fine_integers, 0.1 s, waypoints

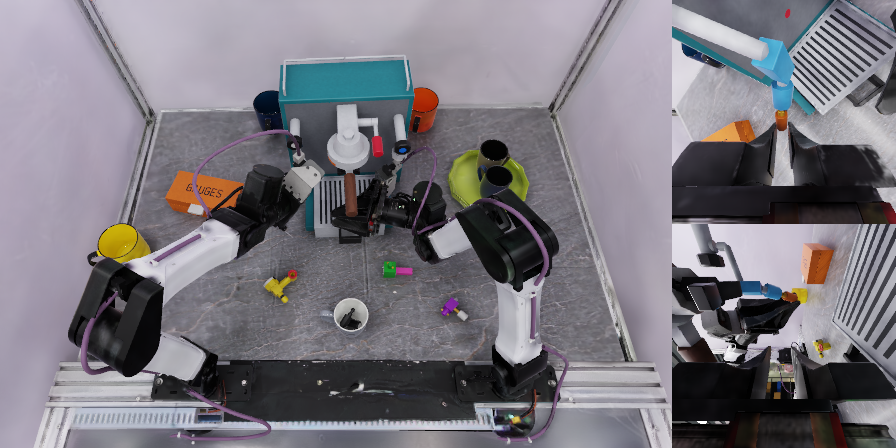R 316 30 140, 24 97 0, -1 0 -100, 32. L 361 142 119, 72 -31 -62, -60 -73 -33, 15. Camera -162 11 952, 49 3 -87, 1 -100 -2
31624,2985,13967,-15591,1974,-1876,3219,36064,14210,11950,-25669,11516,-13668,1519

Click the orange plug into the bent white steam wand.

31615,3016,14003,-15631,1905,-1915,3240,36239,13690,12520,-25777,11609,-13735,0
